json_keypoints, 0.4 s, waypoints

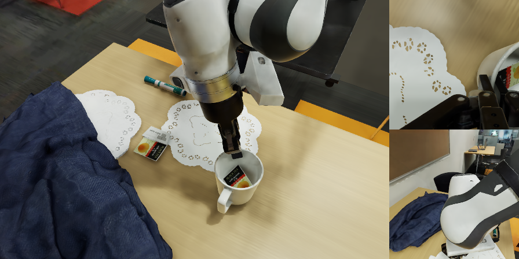R 552 186 83, -5 29 -96, 86 50 10, 7. Camera 937 309 615, -56 -32 -76, -49 87 -1
{"arm": {"points": [558.3, 151.4, 198.0, 540.7, 179.2, 81.9, 563.6, 192.5, 84.7]}}

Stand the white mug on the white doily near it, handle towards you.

{"arm": {"points": [561.4, 143.9, 217.6, 543.3, 171.4, 101.8, 559.6, 183.6, 103.9]}}
